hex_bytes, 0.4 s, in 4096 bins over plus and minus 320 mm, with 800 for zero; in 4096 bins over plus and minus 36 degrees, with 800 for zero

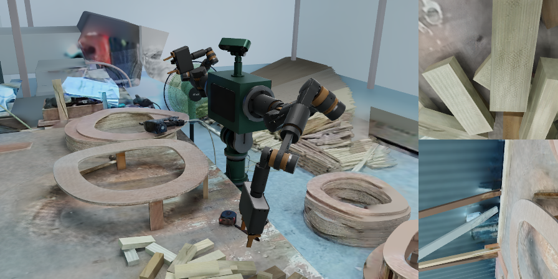R -240 375 2255, -84 26 -47, 23 97 11, 72. L 113 685 1025, -15 98 9, 14 12 -98, 72. Base. Head 30 45. Camera 841, 0 34 94, 100 0 0

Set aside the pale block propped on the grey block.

8008008008008008000078AD8908DE80984182D000800800800800800
